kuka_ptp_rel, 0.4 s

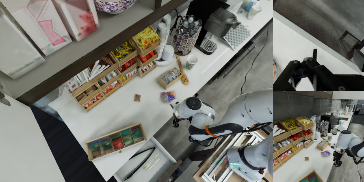R joints 21 11 -3 -149 -6 165 -13, 433 144 41, 7 0 -100, -59 81 -4, 67. Camera 390 517 1037, 33 -29 -90, -65 -76 0

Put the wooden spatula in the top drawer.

PTP_REL {A1 -6.12, A2 0.18, A3 -6.49, A4 4.93, A5 3.06, A6 -3.25, A7 5.66}
GRIP(67.1)
